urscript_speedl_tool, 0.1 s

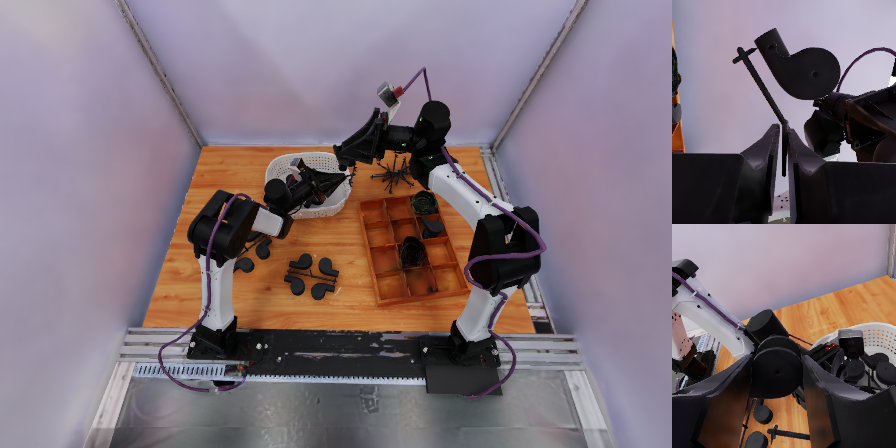R 15 509 513, -99 -7 10, 8 31 95, 40. L 1 649 540, 82 -19 54, -27 -96 7, 4. Camera 853, -2 86 51, 100 2 0

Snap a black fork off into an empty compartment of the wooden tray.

speedl(in_tool([0.010, -0.014, 0.001, -0.01, -0.02, -0.05]), a=5) # right
rq_move(255) # right
speedl(in_tool([-0.003, -0.001, 0.003, -0.05, -0.02, 0.04]), a=5) # left
rq_move(255) # left
